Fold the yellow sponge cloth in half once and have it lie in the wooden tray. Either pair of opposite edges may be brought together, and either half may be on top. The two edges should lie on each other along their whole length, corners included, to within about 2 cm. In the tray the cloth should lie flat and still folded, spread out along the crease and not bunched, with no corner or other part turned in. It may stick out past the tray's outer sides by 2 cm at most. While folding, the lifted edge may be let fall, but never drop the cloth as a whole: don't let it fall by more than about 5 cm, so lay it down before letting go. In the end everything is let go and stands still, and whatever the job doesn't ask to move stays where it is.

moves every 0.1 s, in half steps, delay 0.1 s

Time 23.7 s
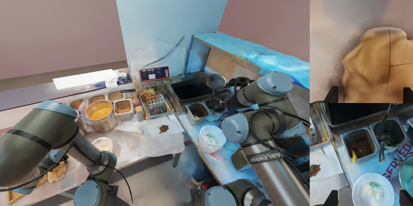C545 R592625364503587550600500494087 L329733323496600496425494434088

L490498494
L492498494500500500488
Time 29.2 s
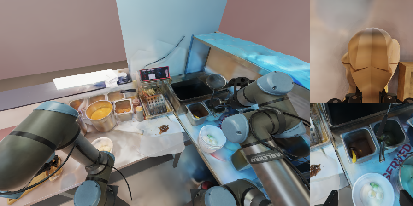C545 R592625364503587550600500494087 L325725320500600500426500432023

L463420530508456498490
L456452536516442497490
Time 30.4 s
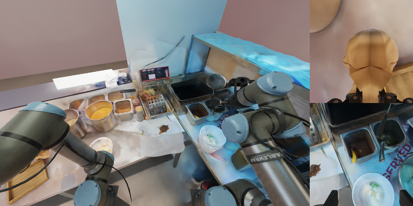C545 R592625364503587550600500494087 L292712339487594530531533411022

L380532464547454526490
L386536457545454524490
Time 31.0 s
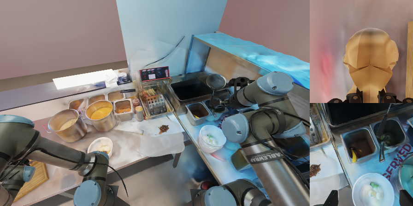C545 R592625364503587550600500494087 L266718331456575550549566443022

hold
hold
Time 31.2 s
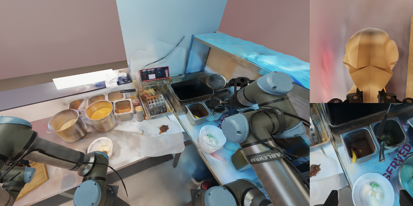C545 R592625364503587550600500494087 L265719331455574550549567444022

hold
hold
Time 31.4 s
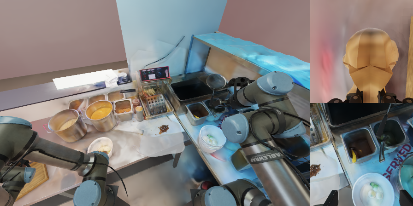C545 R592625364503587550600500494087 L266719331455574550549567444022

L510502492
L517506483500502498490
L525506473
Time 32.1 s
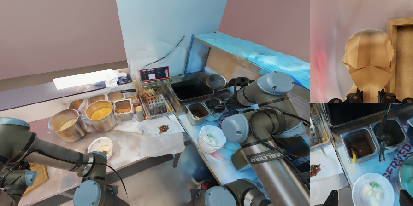C545 R592625364503587550600500494087 L271720325456575550549567444022

L528504467
L528510467
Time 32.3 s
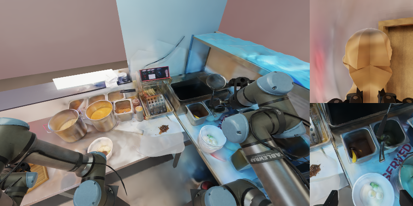C545 R592625364503587550600500494087 L274720322456575550549567444022

L528512467
L528516467
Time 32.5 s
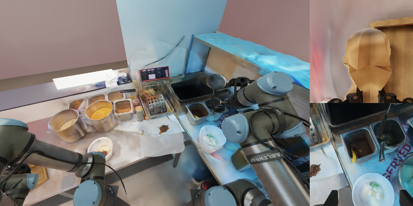C545 R592625364503587550600500494087 L276721319456574550549567444022

L530516467
L527510469
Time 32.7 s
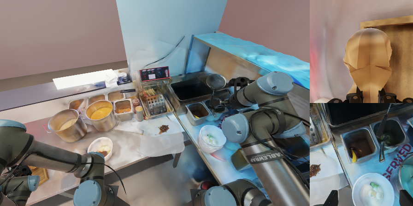C545 R592625364503587550600500494087 L279722316456575550549567444022

L528508467
L528508467
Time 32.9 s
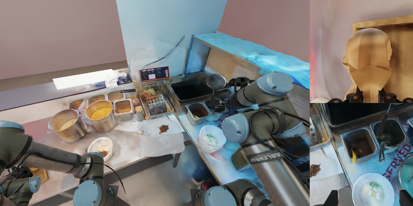C545 R592625364503587550600500494087 L282723313456575550549567444022

L528510467
L525508469
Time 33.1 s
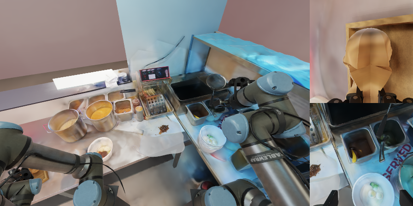C545 R592625364503587550600500494087 L284724310456575550549567444022

L523506471
L515504483
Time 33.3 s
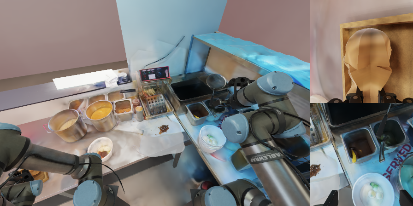C545 R592625364503587550600500494087 L286725307456575550549567444022

L506502492
hold
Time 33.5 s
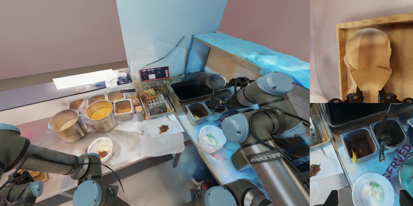C545 R592625364503587550600500494087 L287725306456575550549567444022

hold
L502500500
L502500498
L504496496502500500514
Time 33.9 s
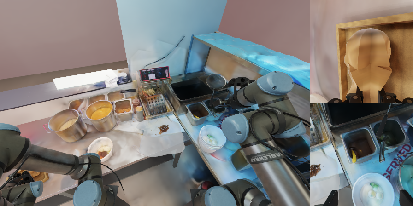C545 R592625364503587550600500494087 L287725306456575550549567444022

L504494494502500500511
L515478485500500500511
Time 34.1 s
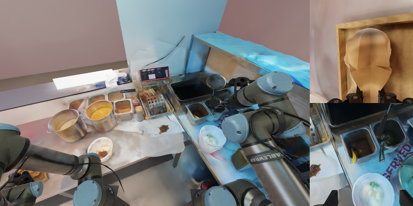C545 R592625364503587550600500494087 L288724305456574551549567444027

L521464475500500500505
L519446471496500498500
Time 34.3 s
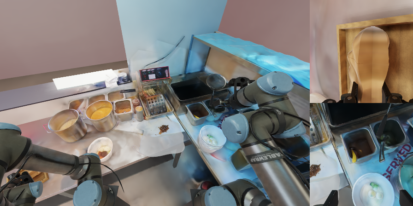C545 R592625364503587550600500494087 L289723304456574551549567444033

L511444477494500496500
L497444488477500481509
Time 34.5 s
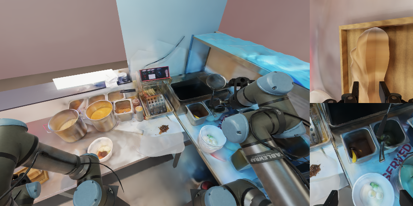C545 R592625364503587550600500494087 L291718302457575550550566444032

L488448495461500468510
L474444505450502458518
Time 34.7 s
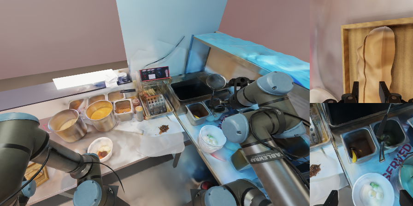C545 R592625364503587550600500494087 L290712301465584541556554437041

L470444507448500455509
L466444508450500458516
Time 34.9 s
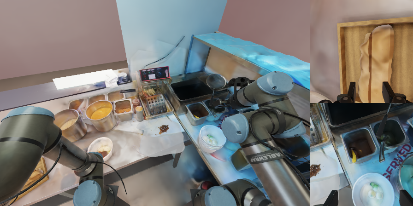C545 R592625364503587550600500494087 L289709301474592530560540431046

L470446509452500458508
L478460507463500468510
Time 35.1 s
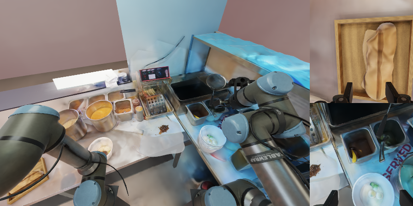C545 R592625364503587550600500494087 L285702302490599512565515426057

L484470505475500477500
L492490502488500491500
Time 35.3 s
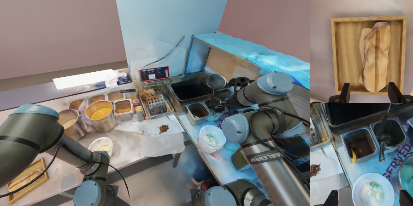C545 R592625364503587550600500494087 L284700302499600502566503425060

L494494502
hold
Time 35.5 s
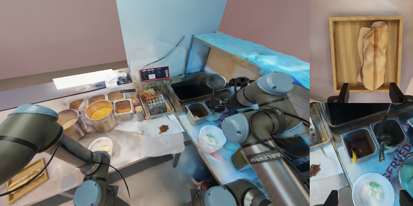C545 R592625364503587550600500494087 L283699302500600501566500425061

hold
hold
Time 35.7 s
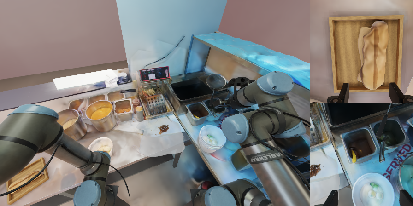C545 R592625364503587550600500494087 L283699302500600500566500425061

hold
hold
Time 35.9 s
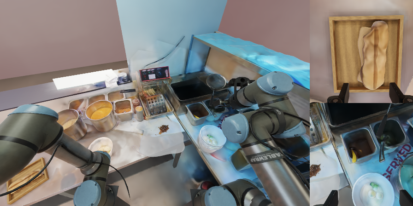C545 R592625364503587550600500494087 L283699302500600500566500425061

hold
hold
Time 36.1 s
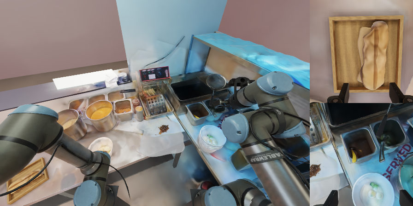C545 R592625364503587550600500494087 L283699302500600500566500425061

hold
hold
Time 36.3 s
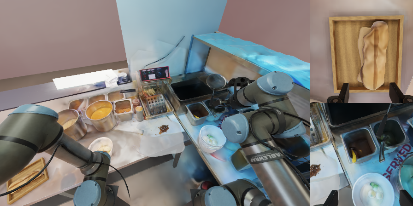C545 R592625364503587550600500494087 L283699302500600500566500425061

hold
hold
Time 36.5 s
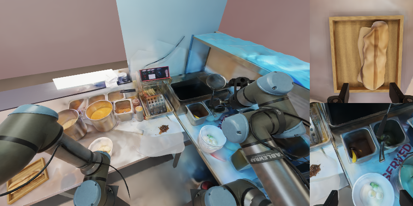C545 R592625364503587550600500494087 L283699302500600500566500425061

hold
hold
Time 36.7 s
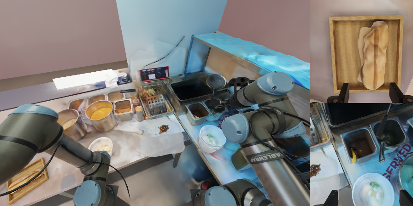C545 R592625364503587550600500494087 L283699302500600500566500425061

done
